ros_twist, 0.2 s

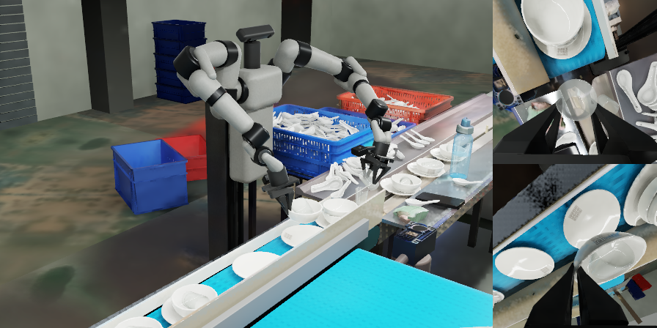R 380 -288 129, 29 9 -95, 52 82 23, 5. L 458 114 123, -11 -27 -96, -91 41 -1, 45. Base. Camera 1206 -1576 835, -57 75 -34, 80 61 0

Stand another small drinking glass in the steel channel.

right_twist: {linear: {x: 0.061, y: 0.112, z: 0.019}, angular: {x: -0.01, y: -0.03, z: 0.70}}
right_gripper: {position: 0.000}
left_twist: {linear: {x: 0.016, y: 0.111, z: -0.023}, angular: {x: -0.46, y: 0.18, z: 0.39}}
left_gripper: {position: 0.043}
cmd_vel: {linear: {x: 0.000, y: 0.000}, angular: {z: 0.00}}
